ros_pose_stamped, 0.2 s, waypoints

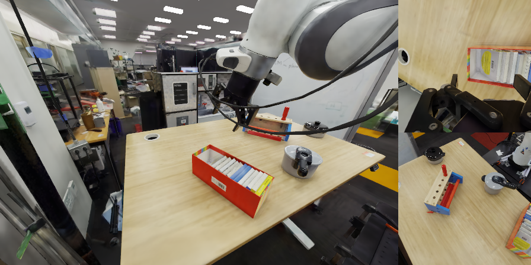R 562 359 234, 37 3 -93, -90 -24 -36, 89. Camera 241 647 406, 77 -46 -45, -50 -86 2
pose: {position: {x: 0.5623, y: 0.3593, z: 0.2337}, orientation: {x: -0.775, y: 0.603, z: -0.138, w: 0.128}}
gripper: {position: 0.0885}

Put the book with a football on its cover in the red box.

pose: {position: {x: 0.5659, y: 0.3628, z: 0.2330}, orientation: {x: -0.779, y: 0.600, z: -0.131, w: 0.127}}
gripper: {position: 0.0886}
